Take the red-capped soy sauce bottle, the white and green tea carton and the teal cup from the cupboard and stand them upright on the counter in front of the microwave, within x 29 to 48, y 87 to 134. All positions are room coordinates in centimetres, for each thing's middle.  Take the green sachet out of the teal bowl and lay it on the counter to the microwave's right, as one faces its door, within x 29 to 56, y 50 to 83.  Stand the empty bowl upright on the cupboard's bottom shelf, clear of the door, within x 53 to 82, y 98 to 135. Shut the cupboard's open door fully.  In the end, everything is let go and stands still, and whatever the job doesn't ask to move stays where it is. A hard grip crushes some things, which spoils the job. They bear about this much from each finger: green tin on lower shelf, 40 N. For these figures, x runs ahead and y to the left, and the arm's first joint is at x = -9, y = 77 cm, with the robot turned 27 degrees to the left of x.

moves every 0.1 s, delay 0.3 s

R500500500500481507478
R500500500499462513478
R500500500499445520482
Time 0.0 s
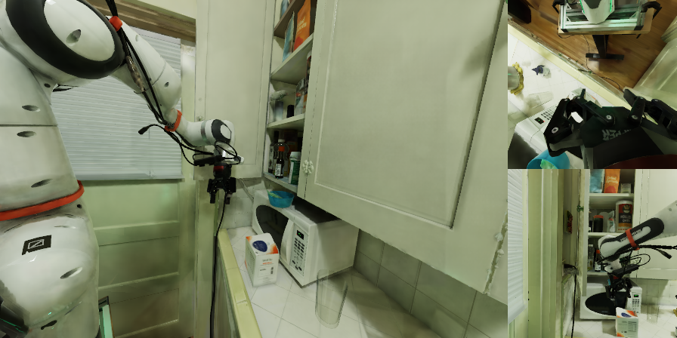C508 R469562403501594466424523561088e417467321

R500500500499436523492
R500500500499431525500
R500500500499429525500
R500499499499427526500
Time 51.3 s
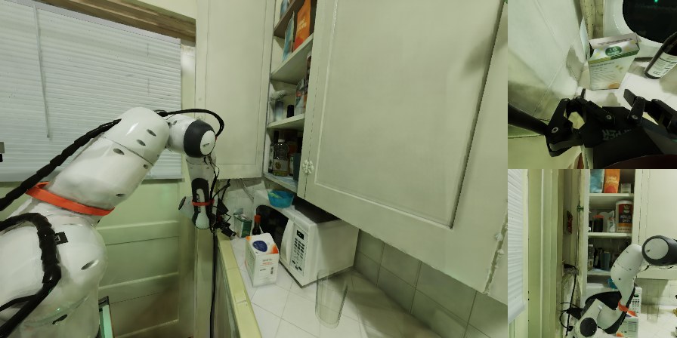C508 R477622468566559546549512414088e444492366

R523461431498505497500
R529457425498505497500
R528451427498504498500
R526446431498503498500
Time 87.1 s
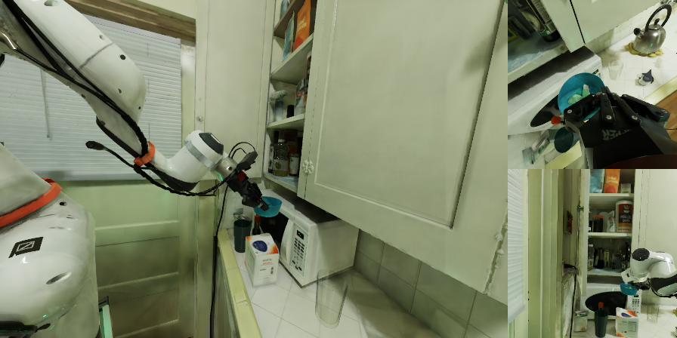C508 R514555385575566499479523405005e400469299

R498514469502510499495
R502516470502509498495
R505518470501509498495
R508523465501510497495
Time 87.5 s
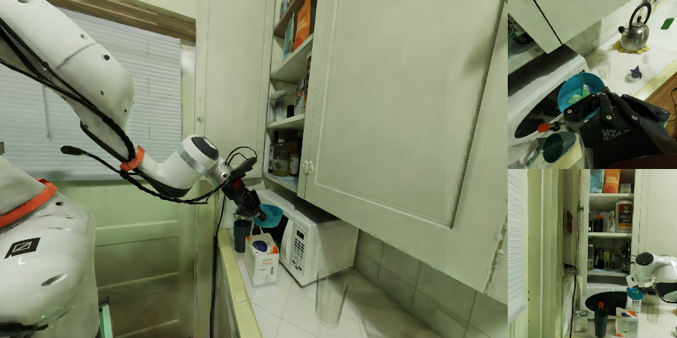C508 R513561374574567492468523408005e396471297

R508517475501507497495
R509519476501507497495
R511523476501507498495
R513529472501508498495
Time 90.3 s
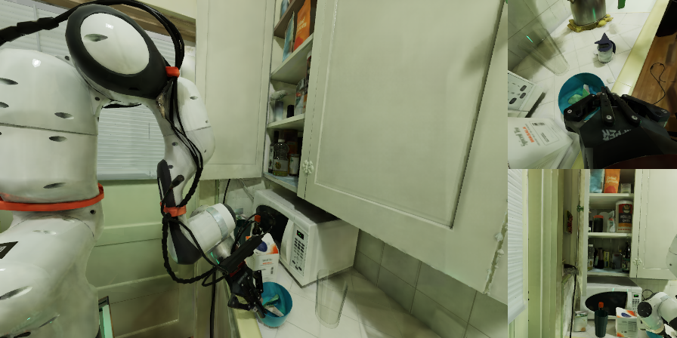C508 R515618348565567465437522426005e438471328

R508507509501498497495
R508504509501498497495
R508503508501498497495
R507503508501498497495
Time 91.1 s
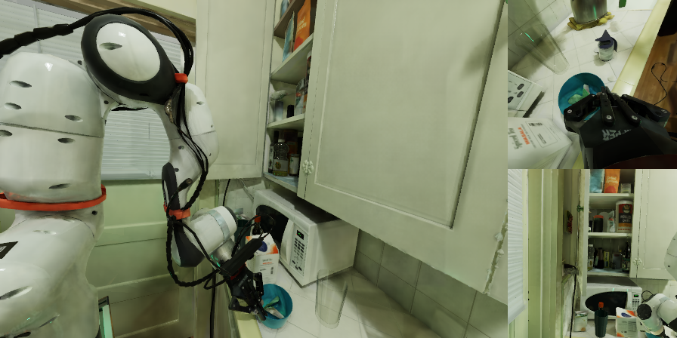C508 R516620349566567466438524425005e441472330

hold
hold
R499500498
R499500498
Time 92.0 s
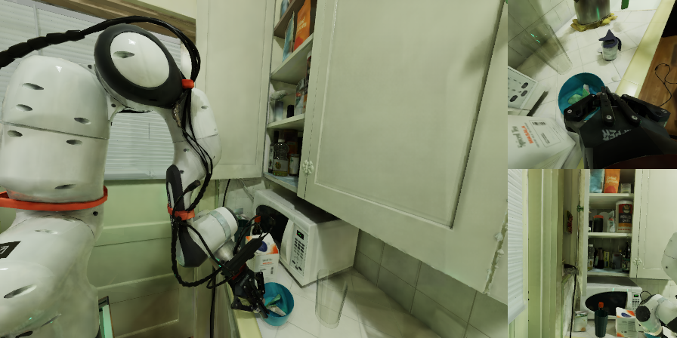C508 R517620351568565466439525425005e443473332

hold
R498500499500499501517
R498500499500499501517
R498500499500499501515
R499500501501499500505
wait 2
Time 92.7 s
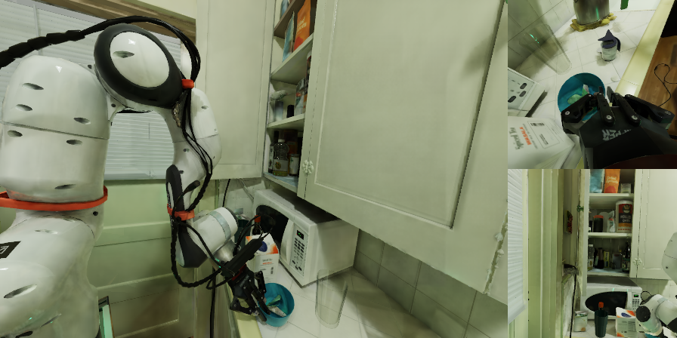C508 R517621350568565466439524425022e443473332

hold
hold
hold
hold
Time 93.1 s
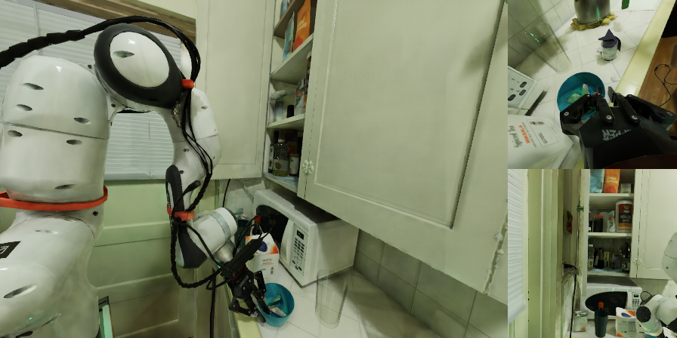C508 R517621350568565467439524424022e443473332

hold
R498488499
R495478498
R493470498502504501500
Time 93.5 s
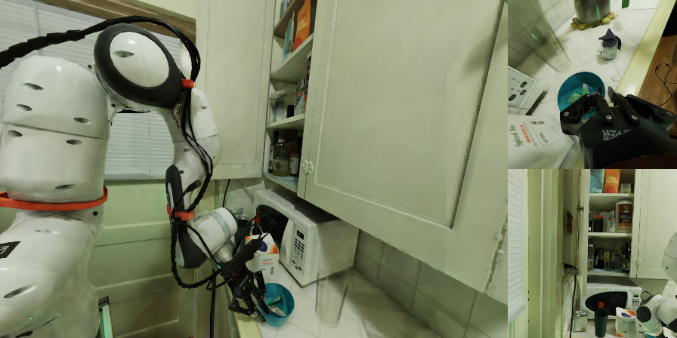C508 R517621351568565467439525425022e442472331

R492465497503508503500
R494473498506514506500
R497482500509518508500
R499492500510520509500
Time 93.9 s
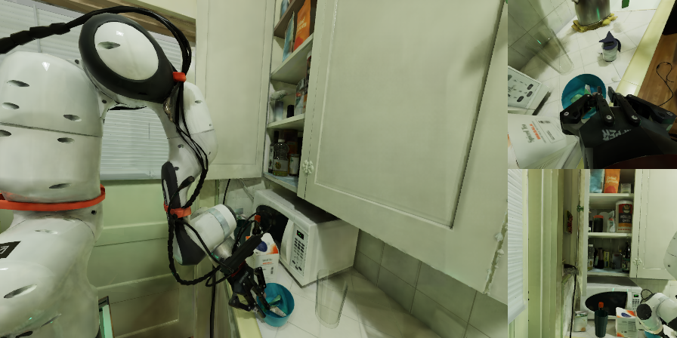C508 R516616351567566467437527427022e438471329

R502497502511522510500
R505501504512522510500
R507502505512522510500
R507503505512522511500
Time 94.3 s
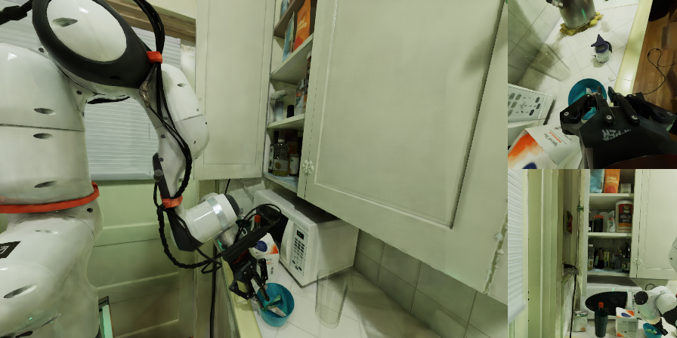C508 R515611352556574463423530444022e432468325

R506504506512523511500
R506506507513523511500
R506507508513522511500
R506509508513522512500
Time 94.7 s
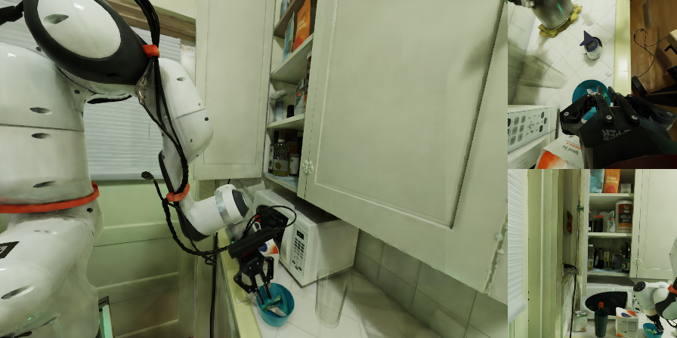C508 R516610353541583462410530468022e433468324

R507510508513522512500
R507510509513522512500
R507510509513521512500
R506510510513521512500
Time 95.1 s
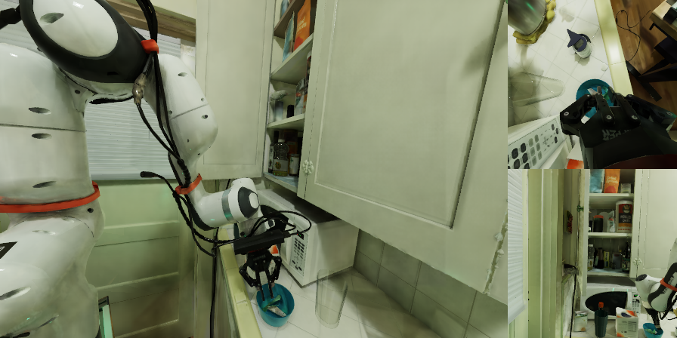C508 R518609355525591467403525495022e434469324

R506510510513521511500
R506510510513522511500
R505510510513522512500
R505510510514521512500
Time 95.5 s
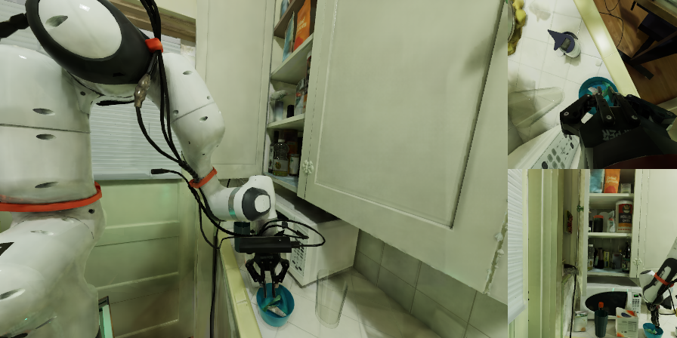C508 R519609357511597477404516521022e437469324

R504509510514521512500
R503508511514521513500
R503508512514521513500
R502507512513519513500
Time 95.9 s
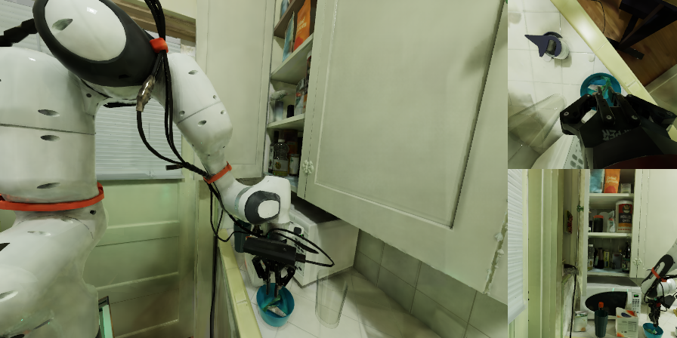C508 R522610359500600490411504545022e440470324

R501507512512517512500
R500507511510512511500
R498506510507508509500
R497506509505504508500
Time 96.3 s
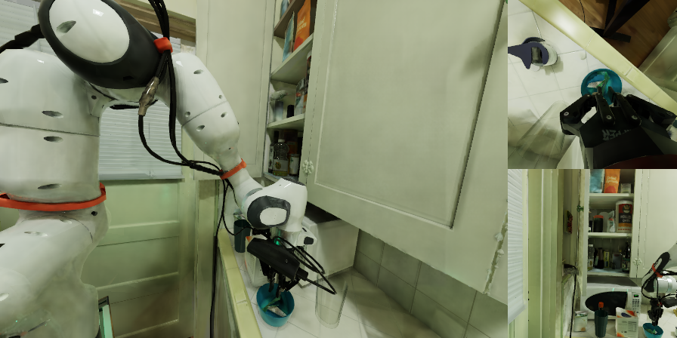C508 R523610360492600504423491564022e442471324

R496506509504501506500
R495505509503500506500
R495505508503499506500
R495505508503499506500
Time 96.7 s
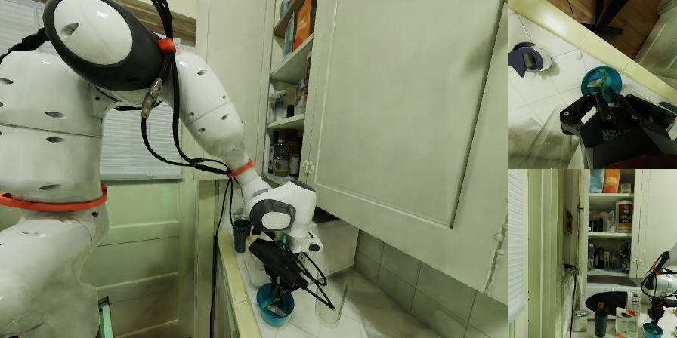C508 R524611361490599509429486569022e444471324

R497505507502499504500
R499504505502499503500
R499503503
R499501502
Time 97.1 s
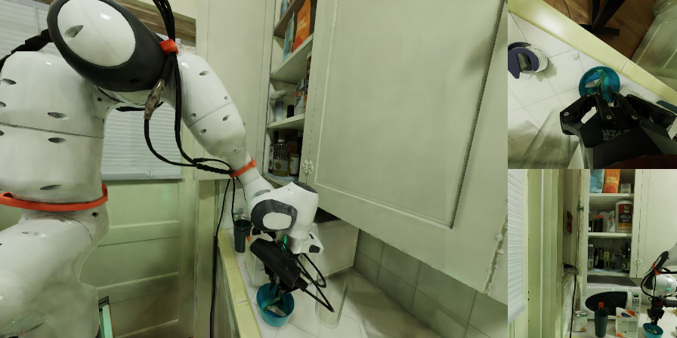C508 R523611362486598511429482569022e445472324

hold
hold
R499498500
R499498499
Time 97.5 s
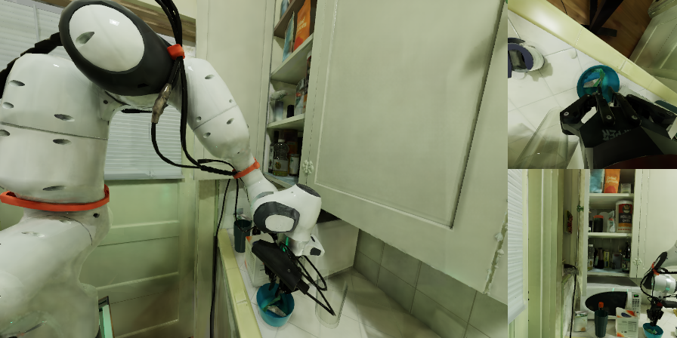C508 R523612363484598512429480568022e447473325

R499498499
R499498499
R499498499
R499498499
R499498499
R494505496
R489512494
R486519492
R487523492
R493520494
R497520497
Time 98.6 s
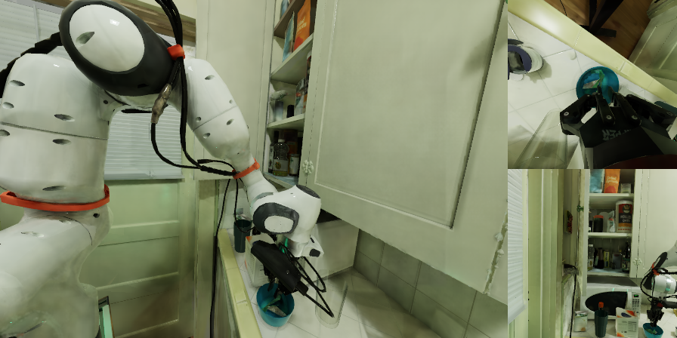C508 R521614362483598512430479568022e447473325

R499520500499500497500
R501518501499500497500
R501518501
R502518501
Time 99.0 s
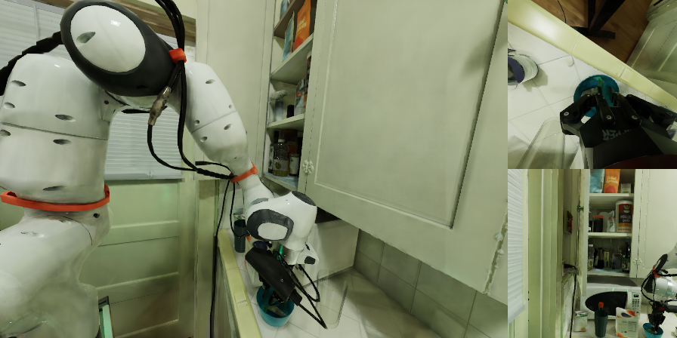C508 R518618361482598512430479568022e447473325

R502518501
R502515501
R502516501
R502516502
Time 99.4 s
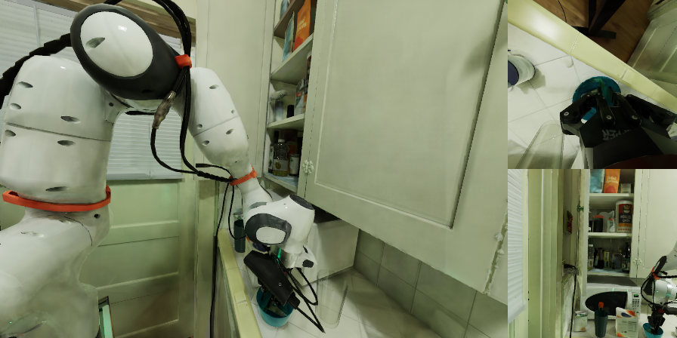C508 R518620361483598512429479568022e449474326

R502517502
R502515501
R502512501
R502510501
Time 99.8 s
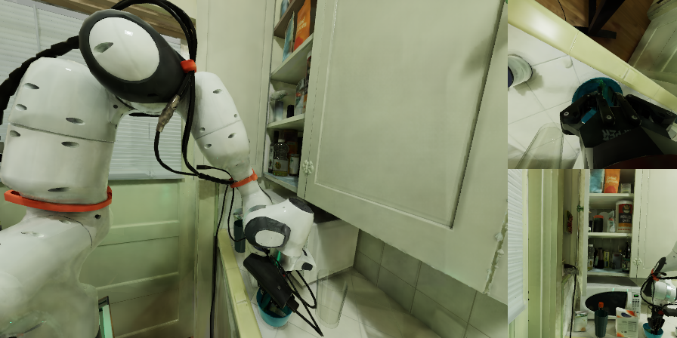C508 R517623361483598512430479568022e450474326

R503508501
R503508501
R503508501
R501508500
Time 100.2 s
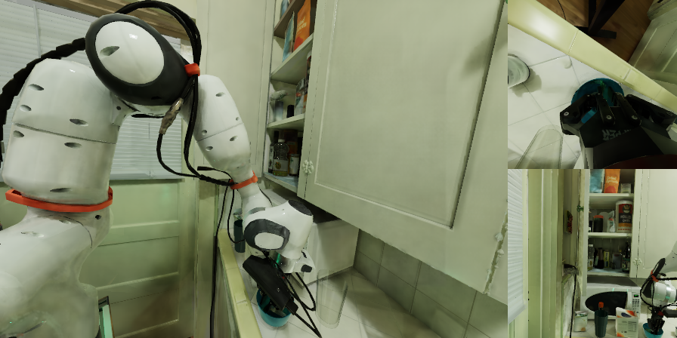C508 R517624361482598511430479568022e451475327

R500506500
R500505500
R499504500
R499504500
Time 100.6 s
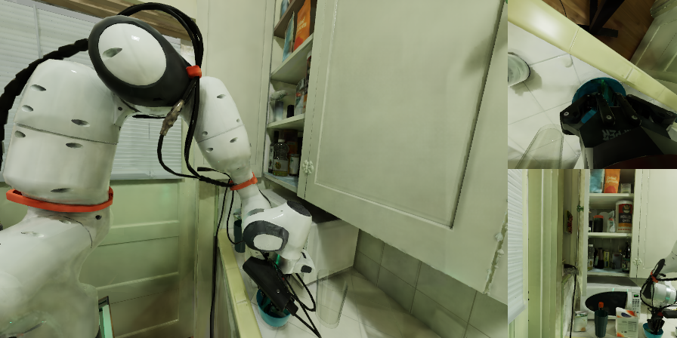C508 R518625361485598512429481568022e452475327

R499503500
R499503500
R499503500
R499503500
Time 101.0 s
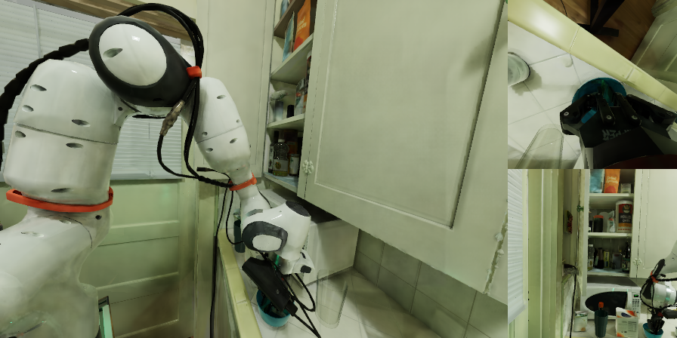C508 R518625361485598512429481568022e452475327

R499503500
R499503500
R499503500
R499503500
R499503500500500501478
R499503500500500501478
R499503500500500501482
R499503500500500501492
R499502500
hold
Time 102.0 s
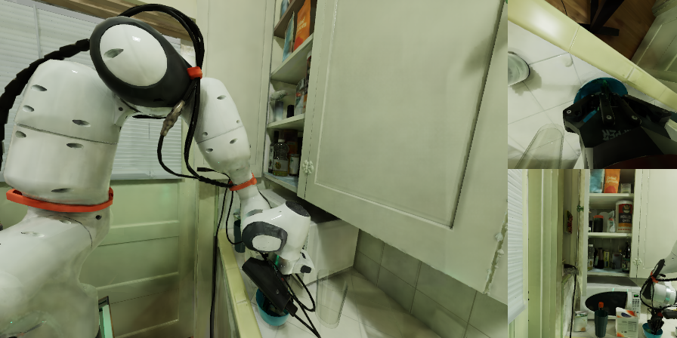C508 R518625361485598512429481568002e452475327

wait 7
R499492499
R500483499
R500472498
R501460497
R504451489
R507445482
R508449478
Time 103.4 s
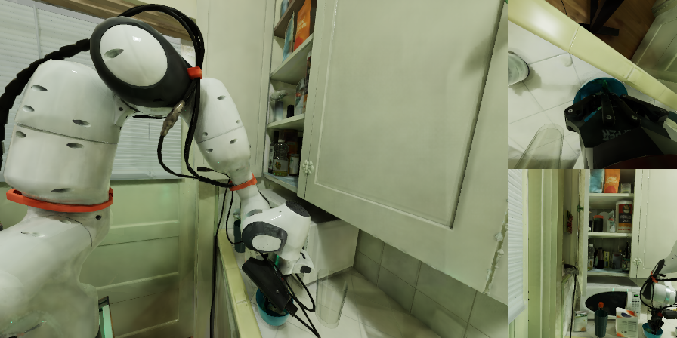C508 R518624362485598512429481568001e450475327

R507455476
R503467480
R501475485
R499481488
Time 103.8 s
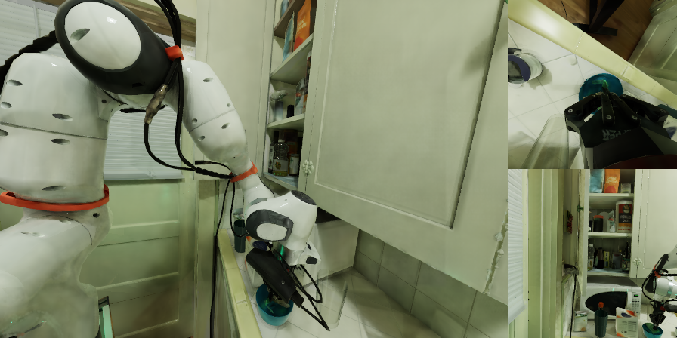C508 R521614359486598514430480568001e445472324

R498483490498498501499
R498483490
R499483490
R499484492
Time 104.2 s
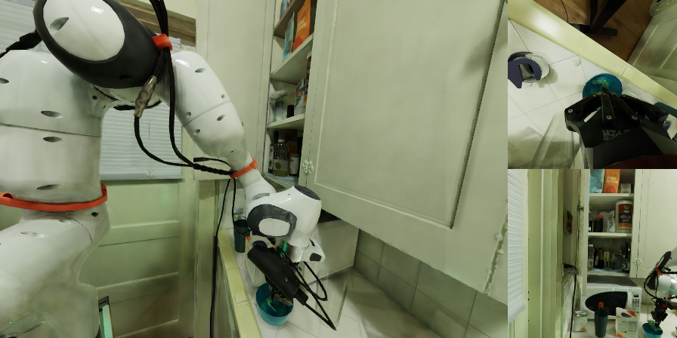C508 R521612357486598514430480568001e443471323

R499488495
R499494498
hold
R499502501
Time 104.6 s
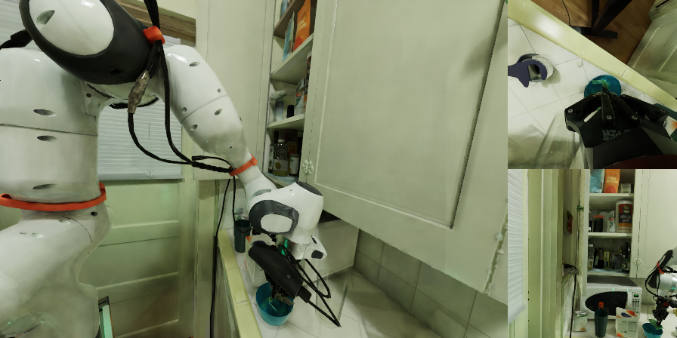C508 R521608355485598512428481567001e441470322

R499504501
R499503501
R499503501
R499503501
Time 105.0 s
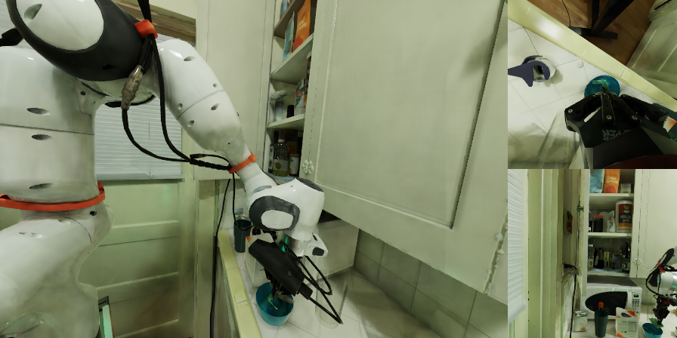C508 R521607354485598512429481567001e440470321

R500503501
R500503500
R501503500
R501502500
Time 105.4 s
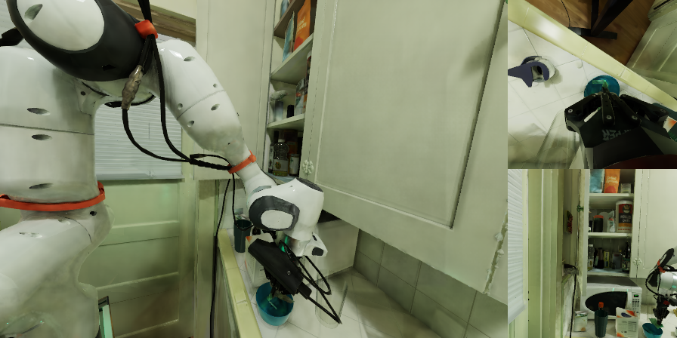C508 R521607355485598512429481568001e440470321

hold
R502500500
R502500500
R502500500
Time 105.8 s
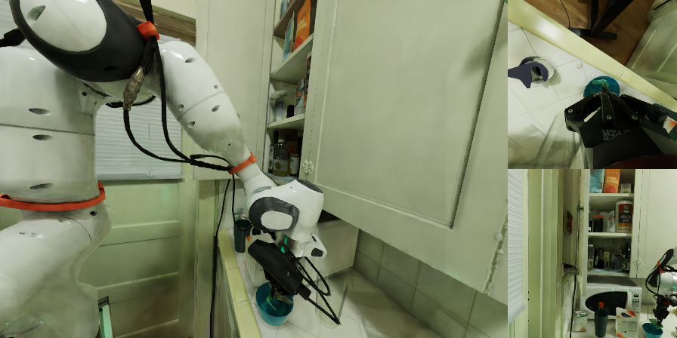C508 R521608355484598512429480568001e440470321

R502500500
R502500500
R502500500
R506500496500497498499
R510501492499494497499
R518501484499486494499
R525502477499480493499
R530503472498476491499
R534504469498475491499
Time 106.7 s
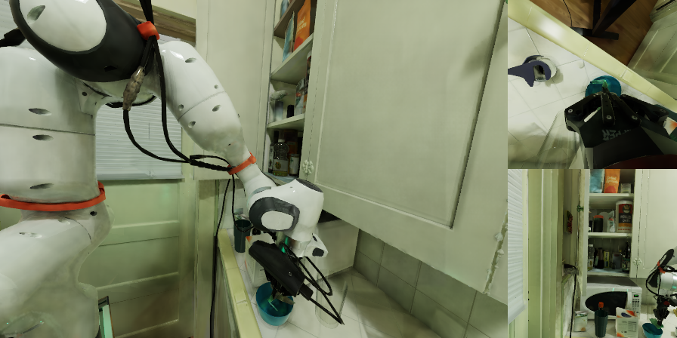C508 R523608353487599510425483565001e441470321

R534505469498474491499
R534506470498474491499
R527515477498478493499
R520523484499483495499
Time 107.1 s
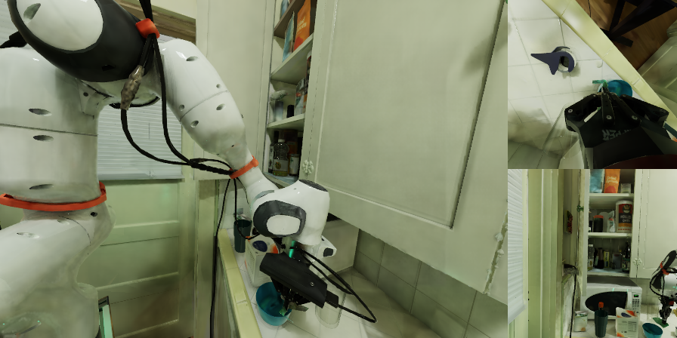C508 R531608344495600505411493545001e443471320

R512530493499489497499
R507531498499494499499
R504525500500496500499
R504521501
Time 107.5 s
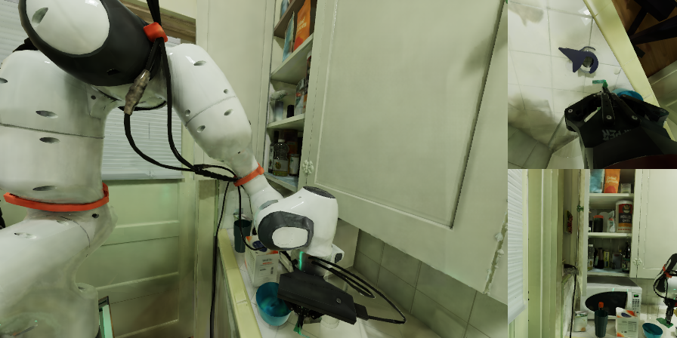C508 R537613339501600504404499529001e448472320

R504516502
R504513503
R504512503
R504509503
